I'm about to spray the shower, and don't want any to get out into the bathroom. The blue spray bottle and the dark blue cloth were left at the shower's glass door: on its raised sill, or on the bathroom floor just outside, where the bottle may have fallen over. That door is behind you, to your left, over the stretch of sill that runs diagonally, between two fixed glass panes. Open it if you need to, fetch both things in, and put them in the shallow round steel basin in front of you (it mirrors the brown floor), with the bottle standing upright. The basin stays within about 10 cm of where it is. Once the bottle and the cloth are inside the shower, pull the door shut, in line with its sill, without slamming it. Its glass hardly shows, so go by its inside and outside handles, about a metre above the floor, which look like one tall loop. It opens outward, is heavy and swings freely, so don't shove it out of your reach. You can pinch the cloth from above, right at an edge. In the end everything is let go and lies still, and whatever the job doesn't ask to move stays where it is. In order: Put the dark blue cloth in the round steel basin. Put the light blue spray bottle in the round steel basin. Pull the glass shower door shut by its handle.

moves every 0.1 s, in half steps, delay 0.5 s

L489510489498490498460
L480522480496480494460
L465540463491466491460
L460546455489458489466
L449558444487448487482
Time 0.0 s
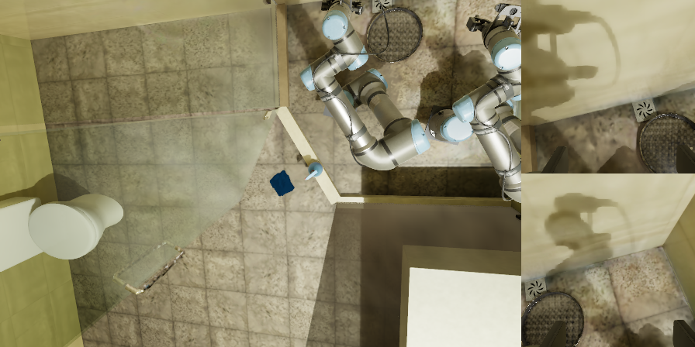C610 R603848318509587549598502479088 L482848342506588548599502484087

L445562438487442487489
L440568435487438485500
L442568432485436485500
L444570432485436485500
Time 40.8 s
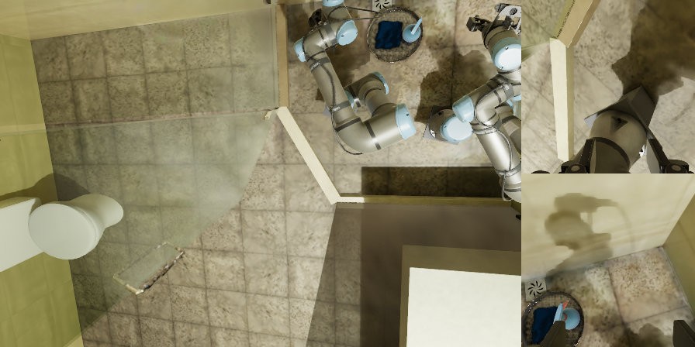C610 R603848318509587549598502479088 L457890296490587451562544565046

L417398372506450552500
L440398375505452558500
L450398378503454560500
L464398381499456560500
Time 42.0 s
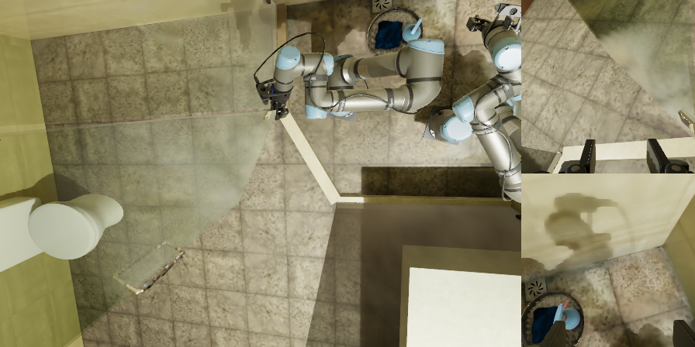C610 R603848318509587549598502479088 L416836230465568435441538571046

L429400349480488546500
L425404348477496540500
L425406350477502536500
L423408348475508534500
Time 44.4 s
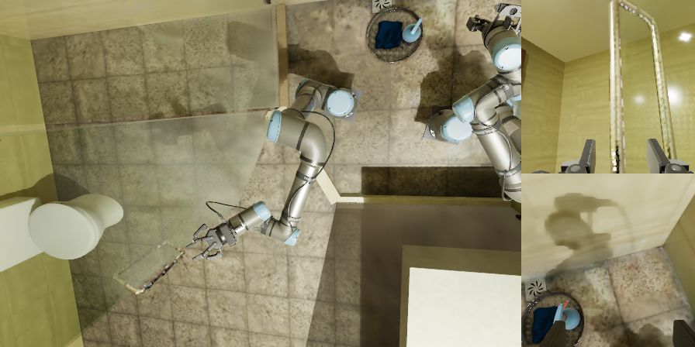C610 R603848318509587549598502479088 L357759111424452456450500586046

L464484475
L460480473
L458480473500498502500
L462482475500498502477
L464484479500500500477
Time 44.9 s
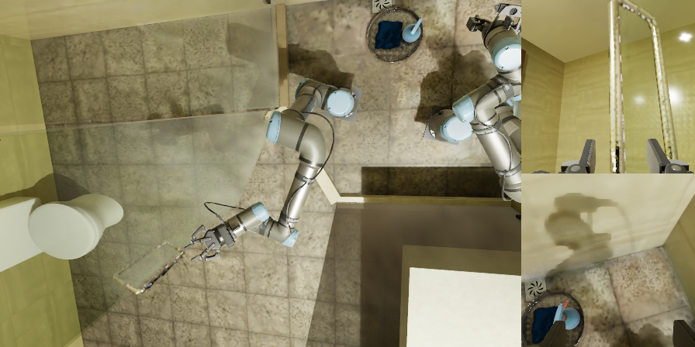C610 R603848318509587549598502479088 L354758110424452456450500586046

L473486484500500500478
L475488486500500500494
L487496491
L494500495
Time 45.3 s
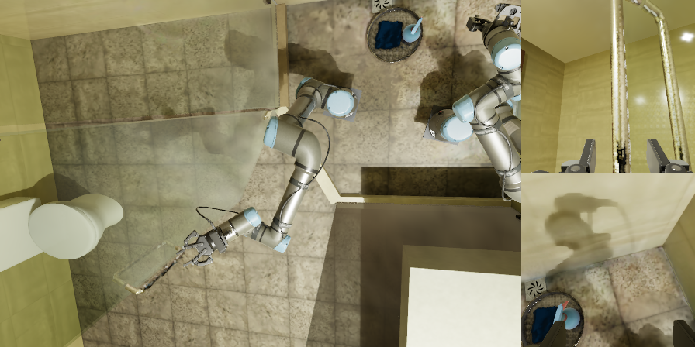C610 R603848318509587549598502479088 L347754105425451455449500586045

L510504495
L521502492500496500500
L545502486500490500500
L563500481500486500500
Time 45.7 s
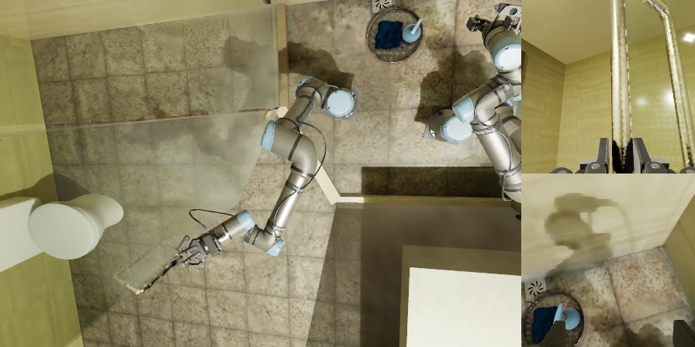C610 R603848318509587549598502479088 L343751102425451455449500586023

L586500475502482500500
L600500474500480500500
L624500474500474500500
L638500475500472500500
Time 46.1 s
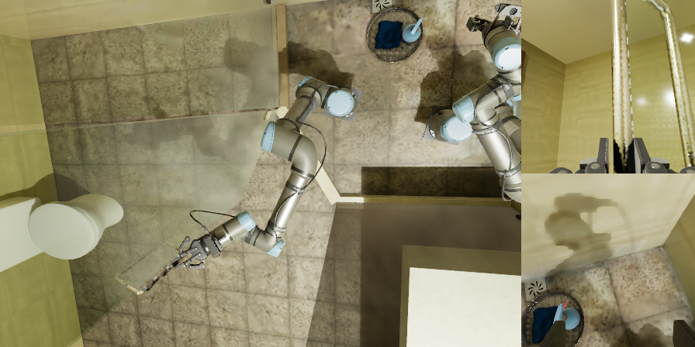C610 R603848318509587549598502479088 L346752102426451454447500585023

L649500482502470500500
L647500486500472500500
L646500496500472500500
L647500502500472500500
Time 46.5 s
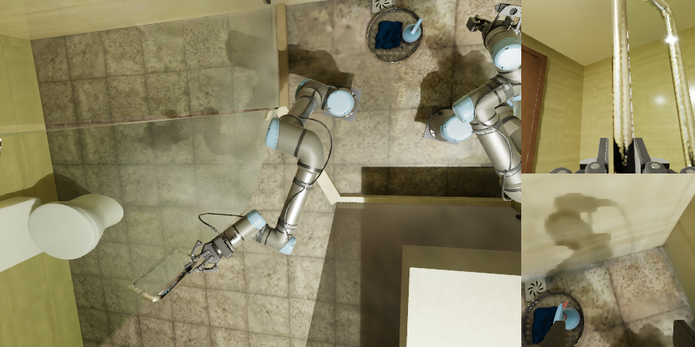C610 R603848318509587549598502479088 L363752097432451445437500578023

L647500510500470500500
L648500514500470500500
L644500522500470500500
L645500528500472500500
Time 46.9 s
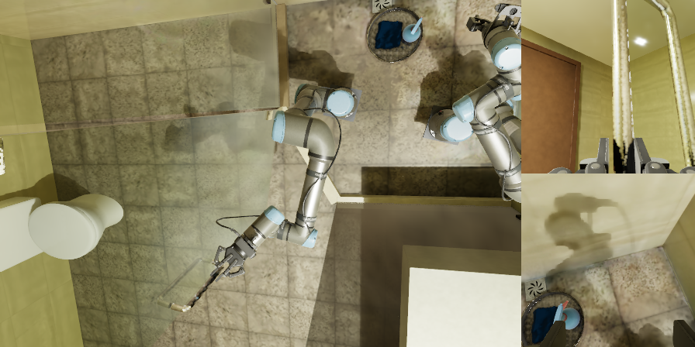C610 R603848318509587549598502479088 L390752095443451434424500566023

L643500536500472500500
L642500541502472500500
L638502549502470500500
L635502553502472500500
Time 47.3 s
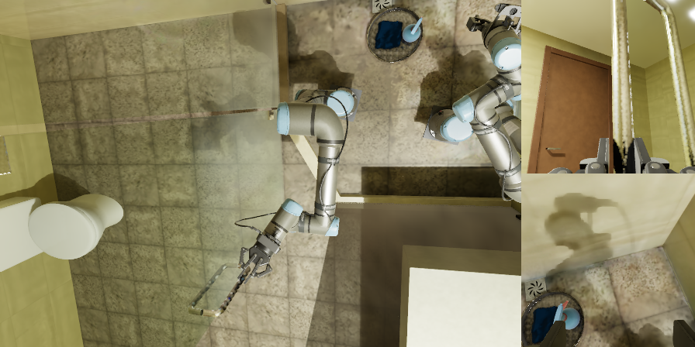C610 R603848318509587549598502479088 L416751097456451424414500550023

L621502554500474500500
L609500551502478500500
L586502545502480500500
L576502542502484500500
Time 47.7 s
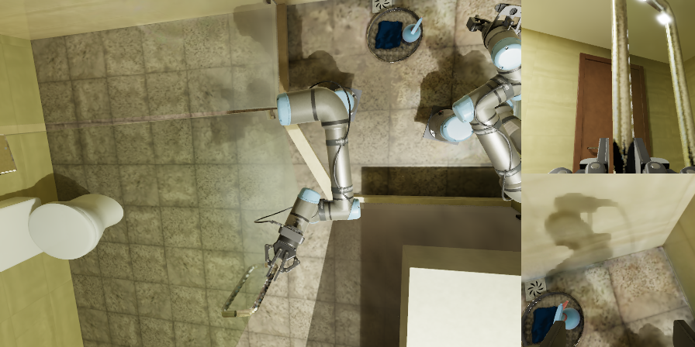C610 R603848318509587549598502479088 L442751105470452417406500534023

L555502536500488500500
L547500532500490500500
L534502523500492500500
L530502520500492500500
